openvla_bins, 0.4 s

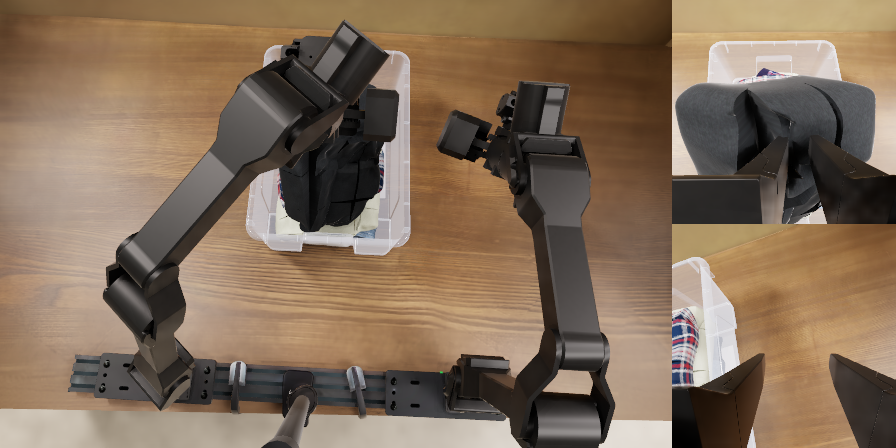R 242 -124 781, 3 -32 95, 94 33 8, 43. L -9 -161 684, 12 -31 94, 99 9 -9, 10. Camera 930, 1 -32 -95

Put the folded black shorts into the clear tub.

128 128 128 128 128 128 126 127 117 139 129 126 126 0
